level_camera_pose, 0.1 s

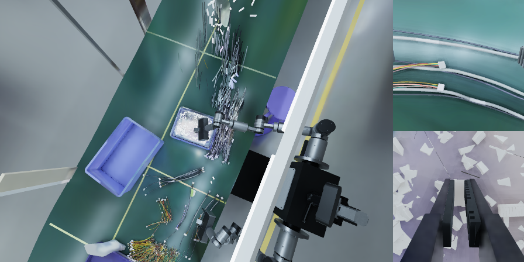R -18 1275 183, -45 89 0, -1 0 100, 8. L 20 1207 -421, -26 96 9, 37 1 93, 92. Camera 1331, 0 99 15, 100 0 0
R496819296455589500499500600008 L505802145474596509537501593092

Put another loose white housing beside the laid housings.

R496816296455589500499500600000
